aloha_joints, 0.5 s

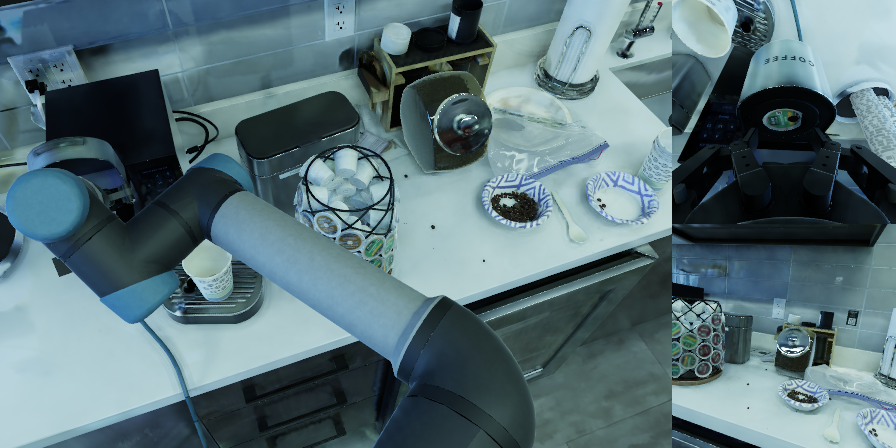R joints -131 -56 59 -128 -108 -158, 506 683 319, 59 23 -78, -37 93 0, 62. Camera -23 344 982, 58 -4 -81, -6 -100 0
[-2.278, -0.975, 1.023, -2.240, -1.877, -2.756, 0.73]

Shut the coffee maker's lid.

[-2.205, -1.143, 1.176, -2.516, -1.976, -2.855, 0.73]
